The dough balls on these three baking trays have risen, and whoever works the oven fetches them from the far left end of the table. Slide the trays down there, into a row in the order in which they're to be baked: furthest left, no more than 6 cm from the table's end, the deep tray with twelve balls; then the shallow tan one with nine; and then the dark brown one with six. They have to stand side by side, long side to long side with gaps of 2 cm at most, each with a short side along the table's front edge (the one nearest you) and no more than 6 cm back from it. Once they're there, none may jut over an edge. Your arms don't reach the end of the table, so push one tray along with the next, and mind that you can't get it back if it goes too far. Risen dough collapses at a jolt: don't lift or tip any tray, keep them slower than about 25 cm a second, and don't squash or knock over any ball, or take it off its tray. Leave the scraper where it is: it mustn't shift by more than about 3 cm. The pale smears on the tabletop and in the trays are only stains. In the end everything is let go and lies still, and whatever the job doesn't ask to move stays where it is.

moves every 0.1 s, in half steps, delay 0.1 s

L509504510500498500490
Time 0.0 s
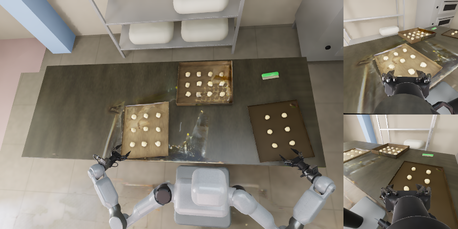C568 R634889325461555574589501546090e607866200 L356887342545560567582502443090e364861215

L518506517499496498490
L543514537499492498483
L557520553500488500488e496490499
L584526568500488500483e492488507
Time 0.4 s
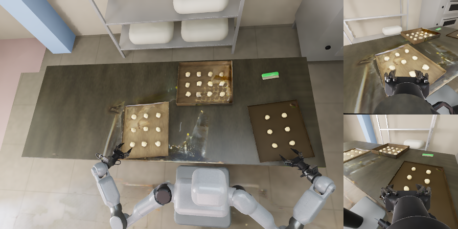C568 R634889325461555574589501546090e607866200 L360888348541559570586501449075e364862216

L596536577496486501488
L609536585498486501482
L610534589500484500488
L609534587499484498482e462480567
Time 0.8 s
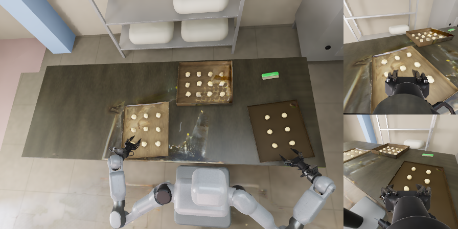C568 R634889325461555574589501546090e607866200 L376895366530560574592502462055e361862222

L609532587499486498488e454454586
L606540584498484501482
L606536584498484501488
L608528583498484501493
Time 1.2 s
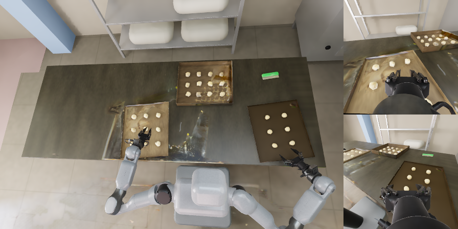C568 R634889325461555574589501546090e607866200 L396901385519559578597501476035e353855242

L603524585499482503500e486368700
L599528582497484503500
L595532581495484504500
L572534569497486503500
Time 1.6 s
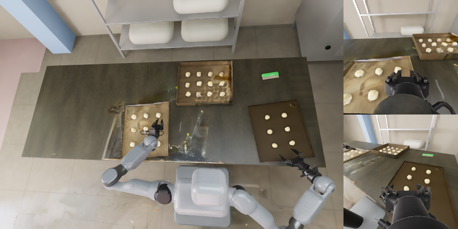C568 R634889325461555574589501546090e607866200 L417905404508559580600500490031e352833280

L559534559501488502500
L530538535499492503500
L516532516
L500518506
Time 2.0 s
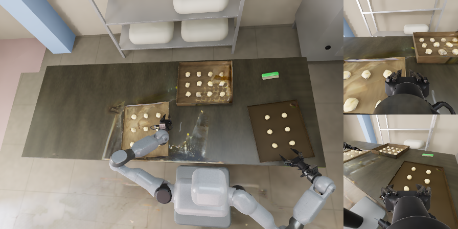C568 R634889325461555574589501546090e607866200 L427912414502560580600501497031e363825305

L501506502
hold
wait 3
L500508500499498498500
L502514499
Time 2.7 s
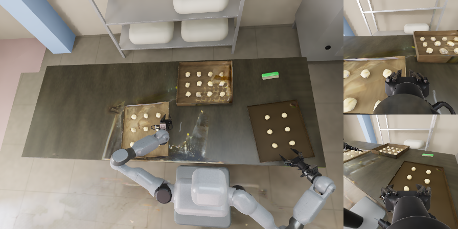C568 R634889325461555574589501546090e607866200 L427913414501560580600501498031e364826306

L502528499
L502536499502498499500
L501542497
L499546496
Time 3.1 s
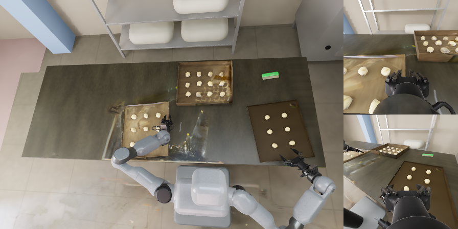C568 R634889325461555574589501546090e607866200 L428918415501559580600500499031e365827309

L497534499
L497526499
L499514498498500501469
L499508498498500501469
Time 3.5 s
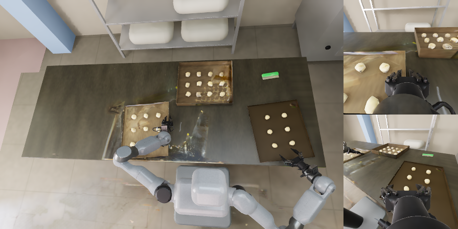C568 R634889325461555574589501546090e607866200 L428924415500560580600500499025e366830311

L499502498500500500481
hold
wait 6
L502502493
L505504488500502500498
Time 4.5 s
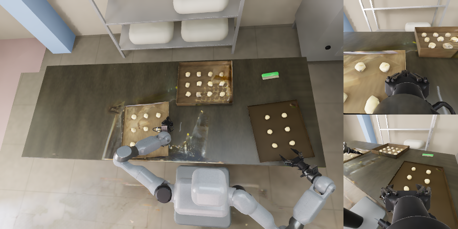C568 R634889325461555574589501546090e607866200 L428925414500560580600500499003e367830311

L512508477498504501498
L517510467498506501498
L525510454498508501498
L531514446498510501498
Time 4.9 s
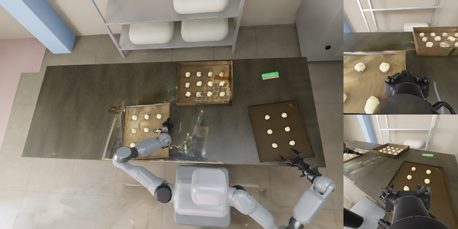C568 R634889325461555574589501546090e607866200 L430925411502559581600501497003e366830310

L544514440496510501498
L553510435496512499498
L542510453496510499498
L548508466496506499498
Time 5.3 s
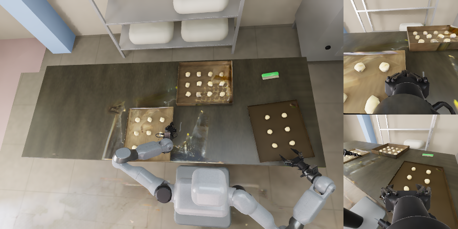C568 R634889325461555574589501546090e607866200 L437925401507559581600501491003e365830310

L564512469496506501498
L559508473497508499498
L559506481496506499498
L565508488
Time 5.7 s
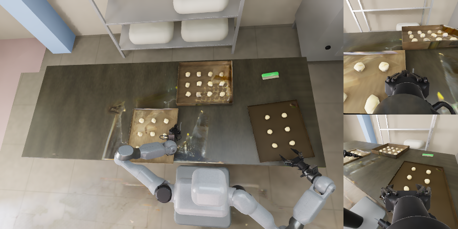C568 R634889325461555574589501546090e607866200 L446925398508559580599501489003e369831315

L586508487497506499498
L584508488497506499498e547520548
L580508487e548522546
L579506485
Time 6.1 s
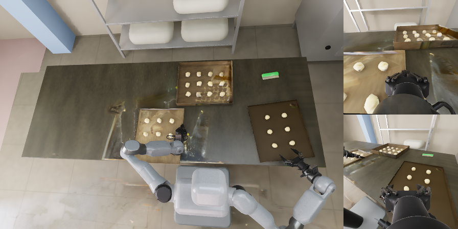C568 R634889325461555574589501546090e607866200 L460925397509559580599501488003e378832324

L580508487
L580508489
L580506489
L580502489
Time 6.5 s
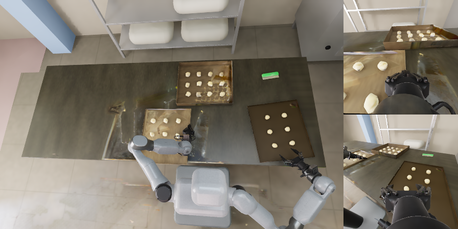C568 R634889325461555574589501546090e607866200 L474925395509559580599501488003e389835333

L577502490
L567502491500504500498
L547506496
L539510496
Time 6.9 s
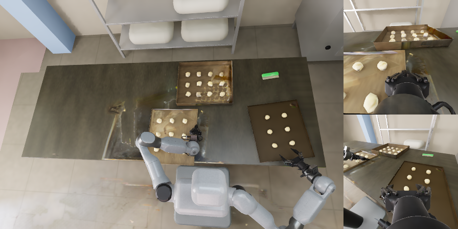C568 R634889325461555574589501546090e607866200 L487925394510559580599501487003e401837339

L538508494
L537504492
L527502492
L523506493
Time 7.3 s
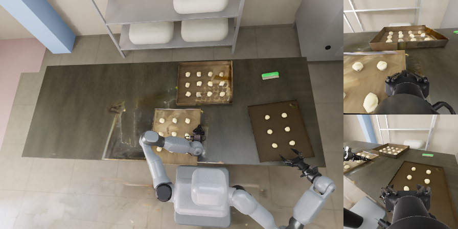C568 R634889325461555574589501546090e607866200 L492925394510559580599501487003e406838341

L523506495e524488509
L523504495e526484509
L519502494
L515502495
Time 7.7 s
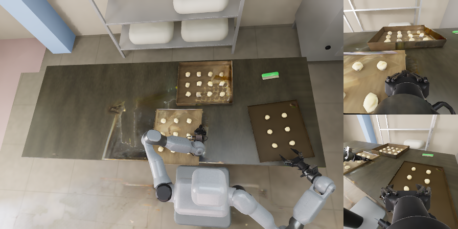C568 R634889325461555574589501546090e607866200 L495925394510559580599501487003e410837343

L517502495
L520502496
L520500496e516488503
L513500496e511488503
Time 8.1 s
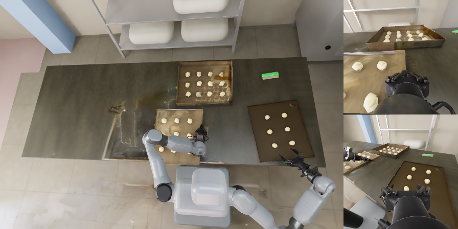C568 R634889325461555574589501546090e607866200 L497925394510559580599501487003e411837343

L510498497
L508498498
L508500498
L500500500500500500498
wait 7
L500500500500500500518
L500500500500500500518
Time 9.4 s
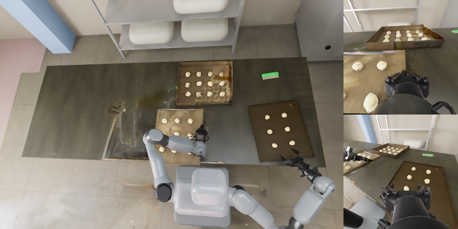C568 R634889325461555574589501546090e607866200 L498925393510560580599501487004e413836344

L500500500500500500514
hold
hold
hold
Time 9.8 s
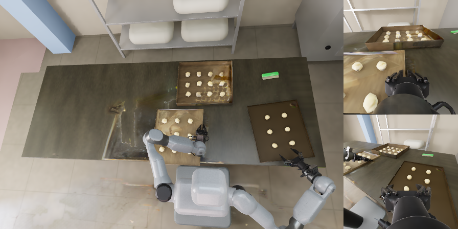C568 R634889325461555574589501546090e607866200 L498924393510559580599500487019e412835343

hold
L498488501
L498476501
L501440502
L504412505
L499398517e478428484
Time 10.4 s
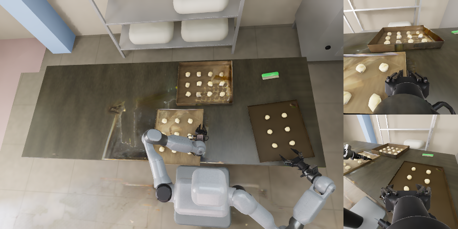C568 R634889325461555574589501546090e607866200 L497918393509561579599502487019e410831342

L491400526e474426479
L478422549502500499500
L468448565500500500500
L446468593497498499506
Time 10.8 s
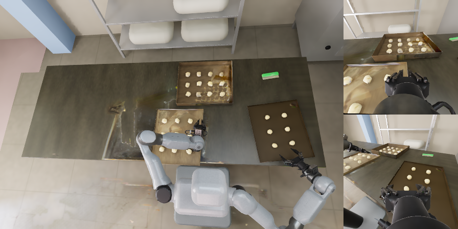C568 R634889325461555574589501546090e607866200 L493903399510562578599502487019e404820338

L435474613497496499506
L422480625497494499506
L422486625498496501500
L417490629496494501500
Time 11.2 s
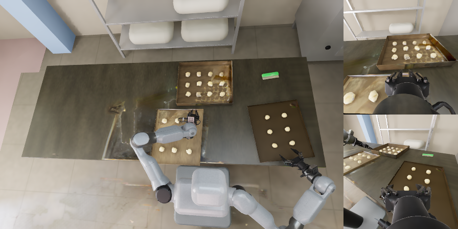C568 R634889325461555574589501546090e607866200 L481900420510565576599501486025e396819334

L419490628496496501500
L415492630497494499500
L412496626498494501500
L418500625496494501500
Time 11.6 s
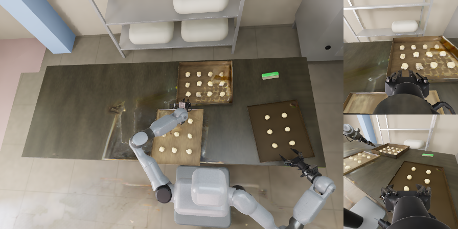C568 R634889325461555574589501546090e607866200 L466900444509568573599500488026e395820334

L420502624496496501500
L428508605e537532524
L435516586501494502500
L466524551
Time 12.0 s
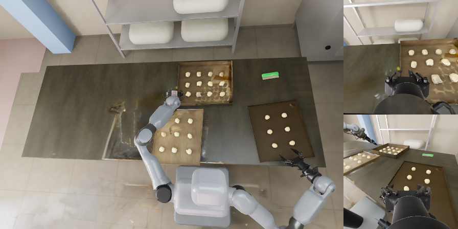C568 R634889325461555574589501546090e607866200 L452903466507570571599501489026e401825338

L482520529
L491512511
L497502505
L501494504
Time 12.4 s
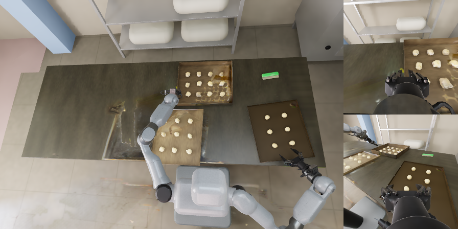C568 R634889325461555574589501546090e607866200 L449907470506571570600501490026e405829340

L501494504
L501494504
L501496504
L501496502
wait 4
L500506500
L500512500497500499500
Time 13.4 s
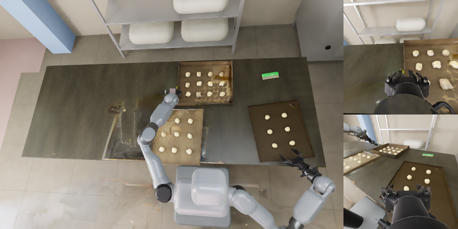C568 R634889325461555574589501546090e607866200 L449907471506570571600501490026e405829340

L501526497
L502534499
L501538497
L499538498
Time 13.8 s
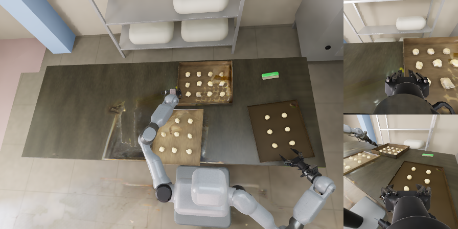C568 R634889325461555574589501546090e607866200 L449911471507571570600500490026e406831341

L497532499
L499526498
L498512501500500500474
L498506501500500500474e507494502
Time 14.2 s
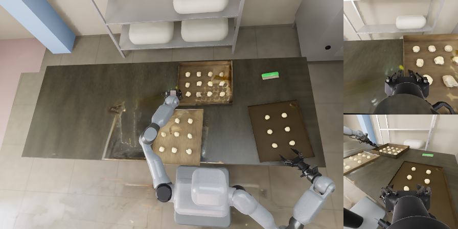C568 R634889325461555574589501546090e607866200 L449916471507571570600500490021e406833341

L498504501500500500485e507492502
L506502498
L506502498
L506502498
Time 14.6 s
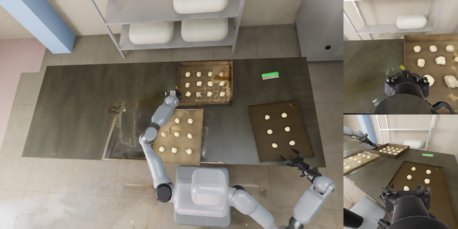C568 R634889325461555574589501546090e607866200 L448916471506571571600500491003e407833342

L506502498
L506502498
L506502498
L504502499
L504502499
L504502499
L504502499
L504502499
L496500499498498501498
L487500500
L458498501500496500498
L431500501500494500498
L406504502501490502498
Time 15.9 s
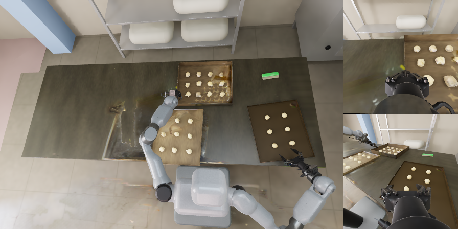C568 R634889325461555574589501546090e607866200 L447916471508571570599499490003e406832341

L394506504501488504498
L388502504500488506498
L382504504500488506498
L405500505500490506498
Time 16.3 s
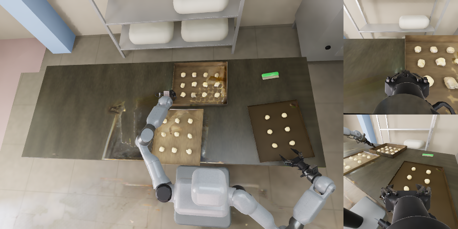C568 R634889325461555574589501546090e607866200 L435916471507571571600498492003e401832339

L403498504500488506498
L398500503499488504498
L401496504501488504498e477498488
L384498503502486506498
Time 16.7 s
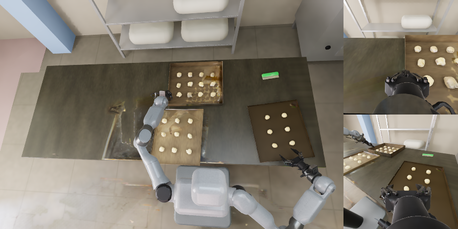C568 R634889325461555574589501546090e607866200 L426916471506571570600498494003e398832338

L382494504500486506498
L409498504500490506497
L404500503502490506498
L398498501501488504498
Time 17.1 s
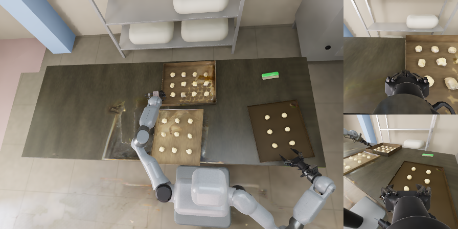C568 R634889325461555574589501546090e607866200 L414916471503571570600498497003e394832336

L406498501502488506498
L396500497502486506498
L394502496500488506497
L409504497500488506498
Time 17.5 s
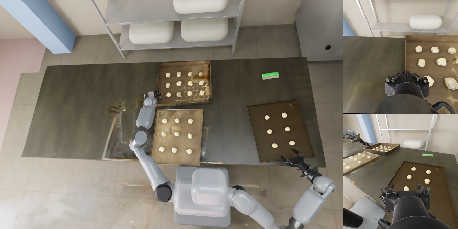C568 R634889325461555574589501546090e607866200 L403916471501571571600498500004e391833334

L400506494500486506498
L391504488499486504497
L404502488500488506497
L395504485500486506497
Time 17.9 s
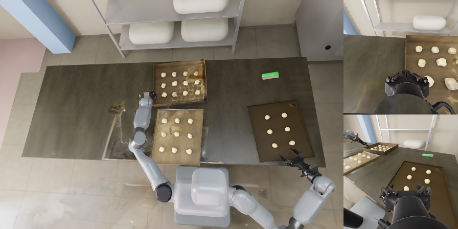C568 R634889325461555574589501546090e607866200 L393917471499571571600498504004e389834333

L392502484500486506497
L409500485500488506497
L382500479500486506497e479498486
L364502474500482506498
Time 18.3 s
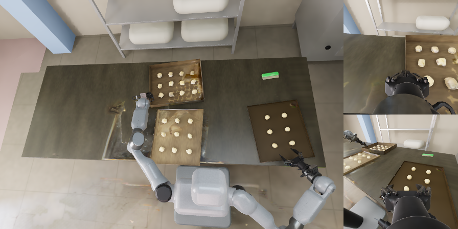C568 R634889325461555574589501546090e607866200 L386917470498571571600497506003e387834331

L384500478499484509498
L402496476498486507497
L409492477499486504497
L420496479499488504497
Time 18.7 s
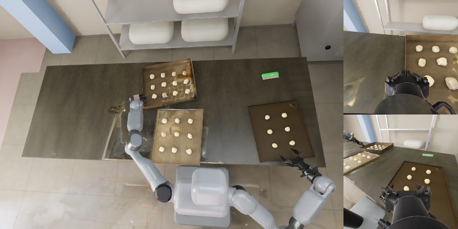C568 R634889325461555574589501546090e607866200 L371917466493571570599498512004e384833329

L409494477500486506498
L401492473502486506497
L414492475501488504498
L409492472499486504498
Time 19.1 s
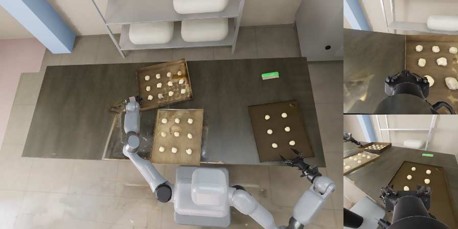C568 R634889325461555574589501546090e607866200 L360917462490571569599498516003e380833326

L409490470499486504498
L423494476502488506498
L411496470502486506498
L409492464501486504498
